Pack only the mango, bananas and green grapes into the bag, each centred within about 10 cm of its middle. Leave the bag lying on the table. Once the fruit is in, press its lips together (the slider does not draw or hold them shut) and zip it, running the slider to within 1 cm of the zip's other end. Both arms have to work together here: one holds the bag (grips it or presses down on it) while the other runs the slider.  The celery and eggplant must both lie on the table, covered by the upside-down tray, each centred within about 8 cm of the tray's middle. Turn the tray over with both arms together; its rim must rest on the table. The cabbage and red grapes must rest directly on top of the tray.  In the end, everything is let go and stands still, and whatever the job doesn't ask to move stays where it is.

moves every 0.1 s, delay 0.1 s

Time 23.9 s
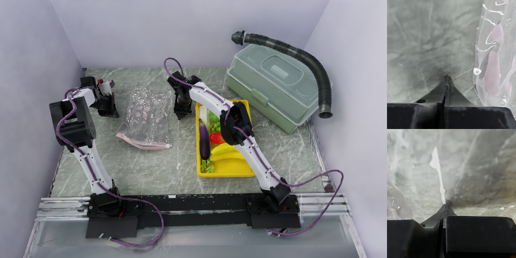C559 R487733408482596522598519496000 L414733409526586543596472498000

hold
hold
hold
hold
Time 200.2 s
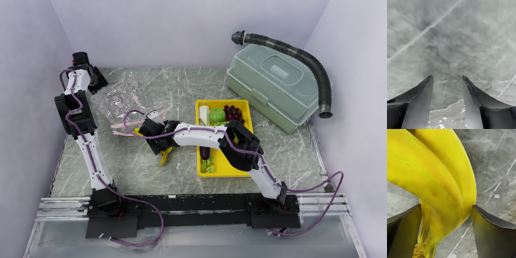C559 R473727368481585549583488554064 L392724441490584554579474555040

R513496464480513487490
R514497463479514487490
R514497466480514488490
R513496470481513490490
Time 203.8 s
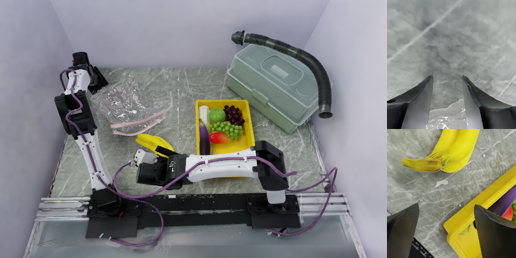C559 R483705336471574561535449579072 L392724441490584554579474555040

R489488505523478509500
R489488505523478509500
R488489505523477510500
R487488504522477510500
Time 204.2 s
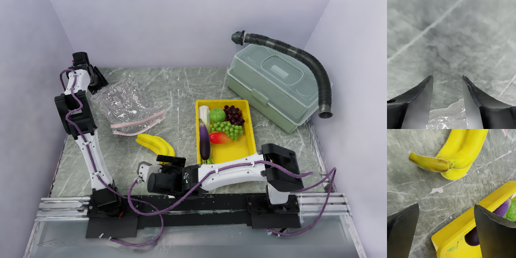C559 R484710336454563563515436575072 L392724441490584554579474555040

R488488504522477510500
R487486502521478511500
R487485501519479511500
R486482499516482511500
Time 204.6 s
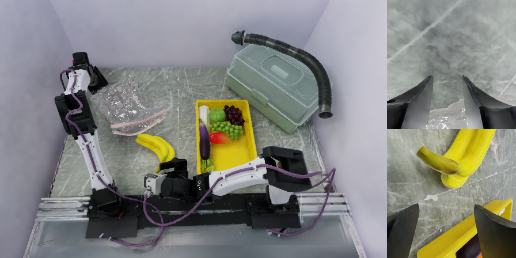C559 R484714337441553561500424565072 L392724441490584554579474555040

R486481498514483512500
R487481498513484512500
R490484497512484511500
R492485497511485510500
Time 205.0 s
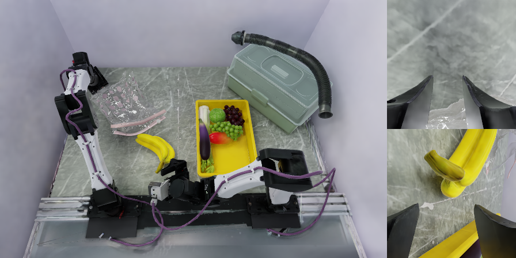C559 R483715336431546557492418557072 L392724441490584554579474555040

R492484498510487510500
R493484500508491509500
R494484501506494508500
R496486502504497507500
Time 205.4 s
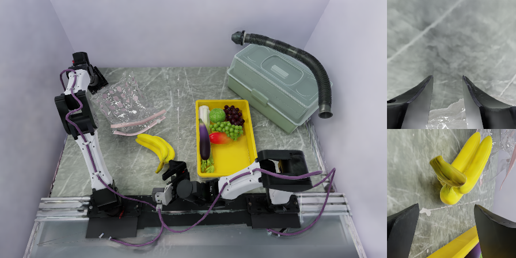C559 R481715335425541552489415551072 L392724441490584554579474555040

R499489502503498506500
R500491503503499505500
R501492503502499505500
R501492502502499505500
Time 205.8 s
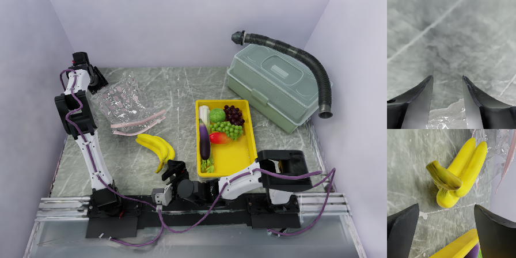C559 R481714335423539551489414549072 L392724441490584554579474555040

R499491502501500505500
R498490502501500505500
R497491502500501504500
R499493501
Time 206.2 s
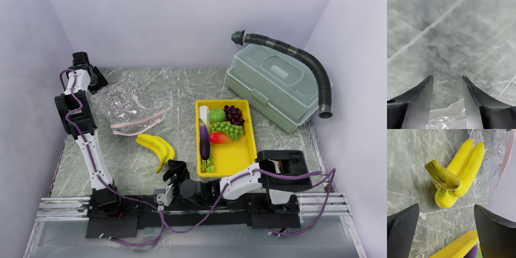C559 R481713335422535551492413548072 L392724441490584554579474555040

R500496501
R500497500
hold
hold
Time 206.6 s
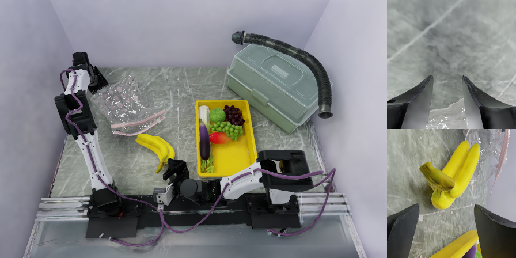C559 R481711335421534551493413548072 L392724441490584554579474555040

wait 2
R498503501497503502507
R495505501495505505507
R490508501492509510506
R485511501489512513500
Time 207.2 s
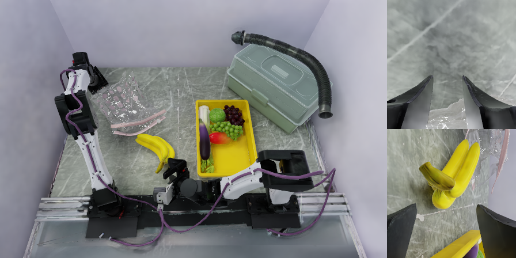C559 R481712335422534552495413550079 L392724441490584554579474555040

R481512501488514516500
R480509501487515518500
R481505501489512517500
R482504501491509514500
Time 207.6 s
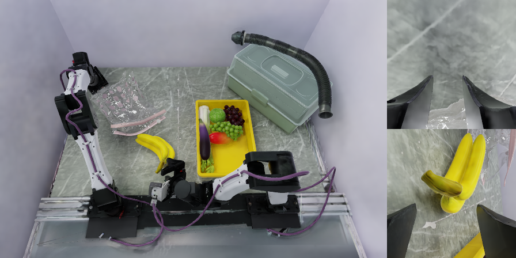C559 R477716337426531559513420559079 L392724441490584554579474555040

R483503502494506510500
R483504504497504507500
R485505506498502504500
R488505505499501503500
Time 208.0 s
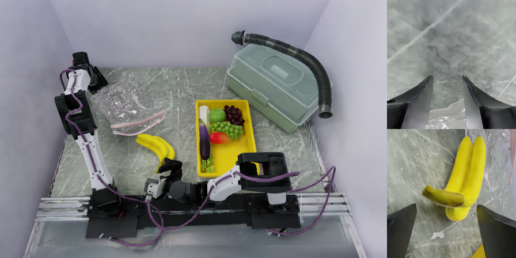C559 R473716337426529560520424561079 L392724441490584554579474555040

R490505506
R488504505
R486505505
R485506505
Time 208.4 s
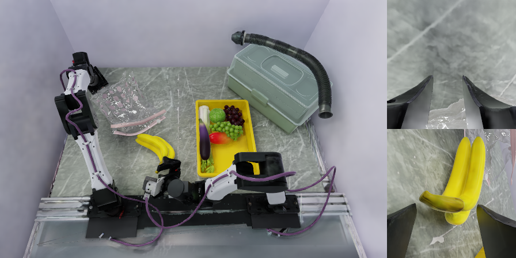C559 R472717339427528562522424561079 L392724441490584554579474555040

R487506503
R489505501
R491504499
R492504499
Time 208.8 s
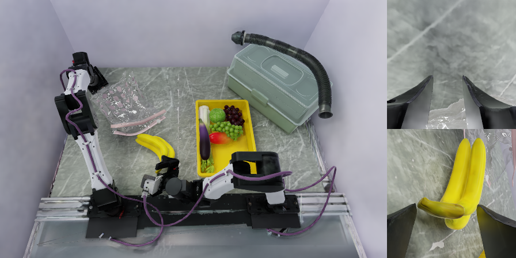C559 R471717340427528562522424561079 L392724441490584554579474555040

R493503499
R496502500
R498500500
hold
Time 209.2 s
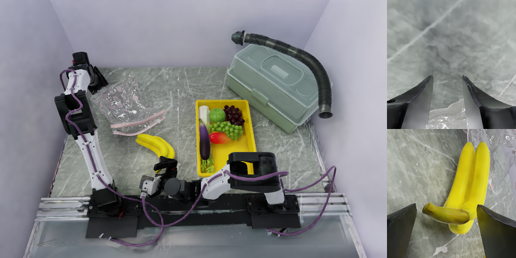C559 R469718340426528561522425562079 L392724441490584554579474555040

hold
hold
hold
R498500501500501500492
R496499501500501500492
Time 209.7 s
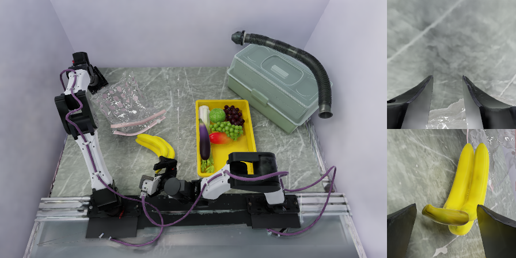C559 R469718340425528561522425562079 L392724441490584554579474555040

R496500501500501500486
R499501501500501499492
R502503501500501498494
R503504501
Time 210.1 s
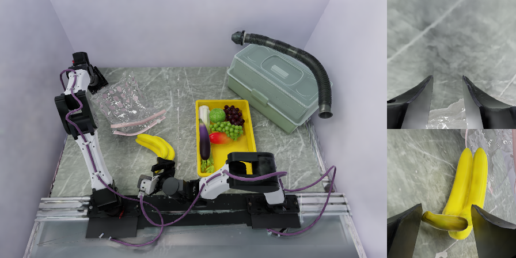C559 R467717340425527561524425562064 L392724441490584554579474555040

R503503501
R503504501
R503504501500501498460
R503503501500500498460
R502503501500500498460
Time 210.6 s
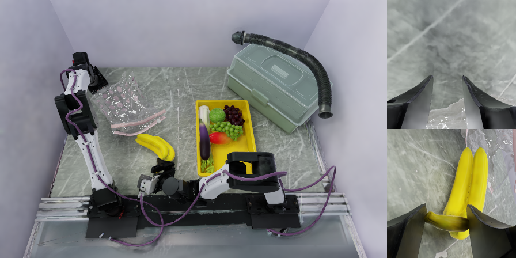C559 R467717340425527561523425562052 L392724441490584554579474555040

R502503501500500498460
R502502501500500499460
R502502501500500499460
R502502501
